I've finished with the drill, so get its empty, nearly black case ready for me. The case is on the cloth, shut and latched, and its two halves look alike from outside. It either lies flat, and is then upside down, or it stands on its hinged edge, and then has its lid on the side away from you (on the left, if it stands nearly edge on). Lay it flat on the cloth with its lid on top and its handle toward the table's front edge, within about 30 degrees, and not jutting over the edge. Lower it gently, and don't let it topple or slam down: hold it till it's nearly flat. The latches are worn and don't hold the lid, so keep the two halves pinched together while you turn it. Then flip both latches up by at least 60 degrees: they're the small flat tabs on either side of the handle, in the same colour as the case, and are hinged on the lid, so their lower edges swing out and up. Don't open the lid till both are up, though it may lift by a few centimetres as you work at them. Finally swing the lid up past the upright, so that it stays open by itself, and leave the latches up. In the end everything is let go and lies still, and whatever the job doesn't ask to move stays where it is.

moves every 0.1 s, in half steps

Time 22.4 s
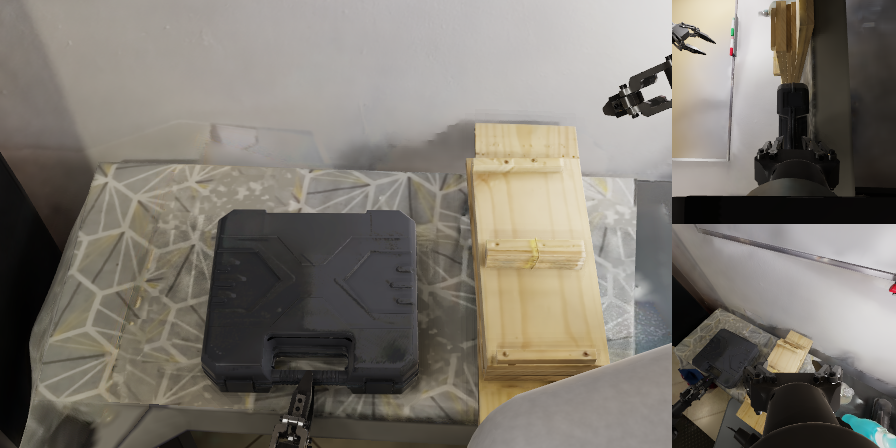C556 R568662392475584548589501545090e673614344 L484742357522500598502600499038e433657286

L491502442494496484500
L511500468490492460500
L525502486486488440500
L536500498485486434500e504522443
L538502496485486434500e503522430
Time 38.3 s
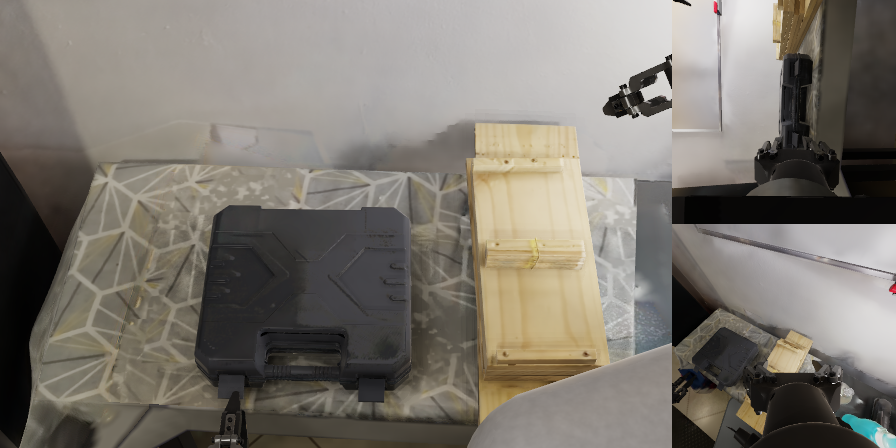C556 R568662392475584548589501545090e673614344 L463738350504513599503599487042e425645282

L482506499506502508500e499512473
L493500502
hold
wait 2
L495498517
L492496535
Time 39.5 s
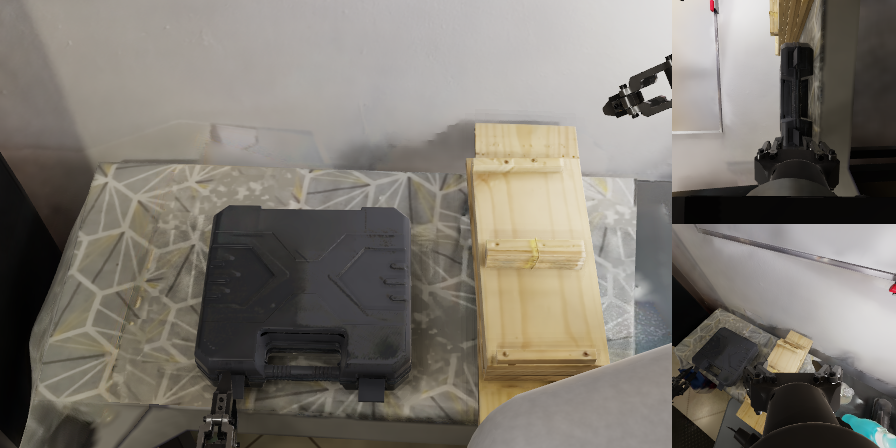C556 R568662392475584548589501545090e673614344 L461738356504512599501599488036e424646276

L500500500500502500460e498502485
L498500499500500500470e498502485
L498498499502500501490
hold
hold
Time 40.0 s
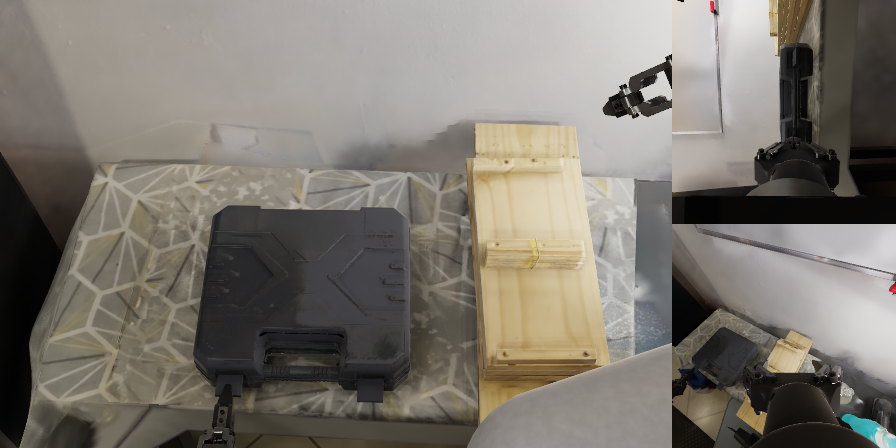C556 R568662392475584548589501545090e673614344 L461739356504512599501599488002e423645275

hold
L501478502492500500499
L501458504483500501499
L503430511477500500499
L506418516471500500499e459392439
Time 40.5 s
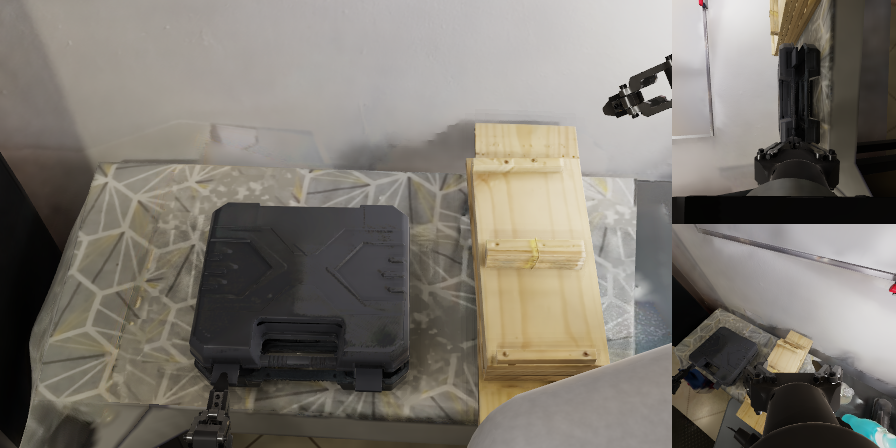C556 R568662392475584548589501545090e673614344 L460731357504527596499596473002e418633270

L506408524471500500499e467392424
L506404531471498498499
L508406540473498499499
L509408542473500499499
L509414548473500499499
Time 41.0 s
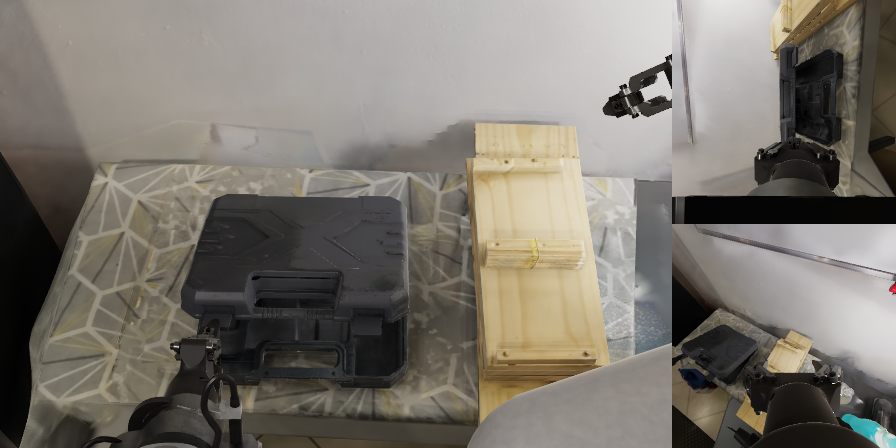C556 R568662392475584548589501545090e673614344 L460712363503554584499584446002e413612255

L510414555473500499499
L510418561473502501499e499480510
L508420567475502501499e498480537
L507426572475502501499
L504432576472502503499
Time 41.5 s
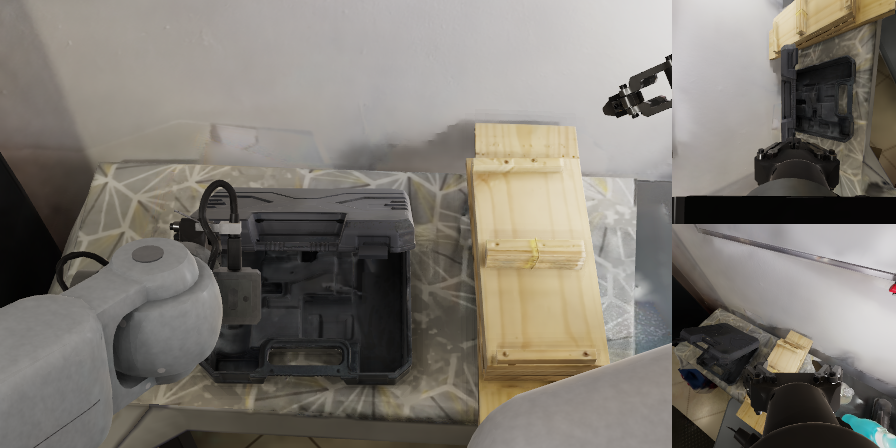C556 R568662392475584548589501545090e673614344 L462696376503576565499565424002e413604262

L500438581472500503499
L498444582474500503499
L496456574477500502499
L493468560483500501499
L493478548487498503499e517486557
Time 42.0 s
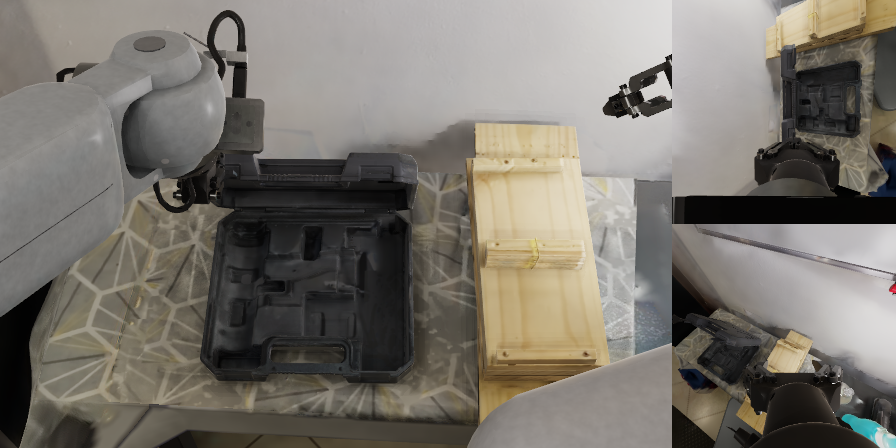C556 R568662392475584548589501545090e673614344 L463686391503588547498547412002e417594285

L494484538489498501499
L494488527494498500499
L494492521494498500499
L497494518494500500499
L497494520494500500499
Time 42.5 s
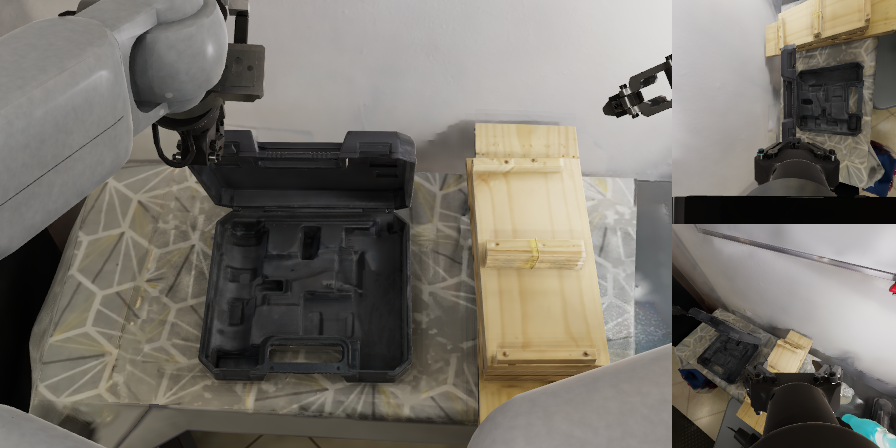C556 R568662392475584548589501545090e673614344 L463684397502591540498540409002e420592293

L498496516
L498496516496498501499
L498496514494498500499
L498496514494500500499
L498498508
